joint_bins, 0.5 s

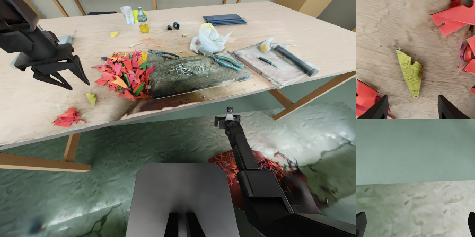R joints 1 9 0 -82 0 0 25, 562 -283 -289, 83 -10 -54, -1 -99 17, 99. L joints 112 -62 -108 118 118 80 -71, 470 337 66, 1 1 -100, 45 -89 -1, 47. Torso joints 200. Base. Camera 219 23 280, 50 0 -86, 0 -100 0

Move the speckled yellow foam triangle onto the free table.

128 128 128 128 128 128 128 254 118 127 132 128 129 127 135 120 128 128 128 128
